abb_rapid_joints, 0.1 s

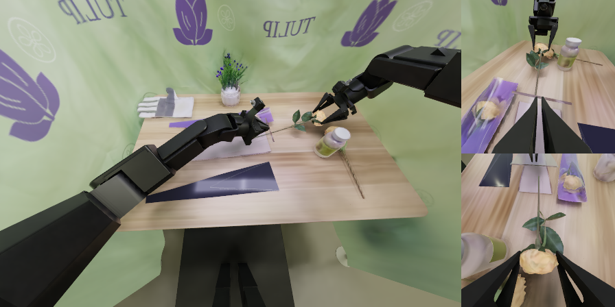R joints -80 46 100 -53 11 72 -56, 586 -334 78, -14 63 -76, 98 21 0, 56. L joints 34 -15 -55 90 41 -19 -31, 527 -114 85, 27 -89 -36, -95 -30 3, 6. Torso joints 100. Base. Camera 218 19 465, 48 -2 -88, -2 -100 1
T_ROB_R: MoveAbsJ [-79.6,45.7,99.7,-53.2,11.4,71.6,-55.6], vmax, fine, tool0;
T_ROB_R: g_MoveTo 56.2;
T_ROB_L: MoveAbsJ [34.3,-15.5,-54.7,90.0,41.4,-19.5,-30.7], vmax, fine, tool0;
T_ROB_L: g_MoveTo 6.4;
Set_torso [100.0];
Set_base [0.0,0.0,0.0];

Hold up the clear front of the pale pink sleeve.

T_ROB_R: MoveAbsJ [-78.4,45.9,97.0,-55.3,7.7,72.7,-49.7], vmax, fine, tool0;
T_ROB_R: g_MoveTo 49.6;
T_ROB_L: g_MoveTo 1.0;
